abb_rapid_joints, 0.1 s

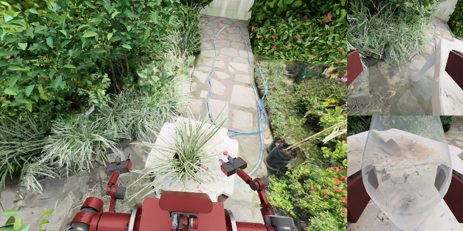R joints 106 -58 -99 -106 50 49 -13, 509 -306 123, 81 43 -41, 46 -89 -1, 62. L joints -67 -97 105 -142 20 52 -23, 460 424 136, 93 1 -38, 12 -95 27, 92. Camera -84 27 1285, 64 4 -77, 6 -100 0
T_ROB_R: MoveAbsJ [105.7,-58.2,-98.7,-105.7,49.6,49.1,-12.6], vmax, fine, tool0;
T_ROB_R: g_MoveTo 61.5;
T_ROB_L: MoveAbsJ [-67.4,-96.8,105.3,-141.5,19.8,52.5,-22.8], vmax, fine, tool0;
T_ROB_L: g_MoveTo 91.6;

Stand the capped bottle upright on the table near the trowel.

T_ROB_R: MoveAbsJ [107.0,-58.4,-98.2,-106.9,49.7,51.7,-11.9], vmax, fine, tool0;
T_ROB_R: g_MoveTo 21.6;
T_ROB_L: MoveAbsJ [-67.7,-97.0,105.5,-141.7,20.0,52.9,-22.8], vmax, fine, tool0;
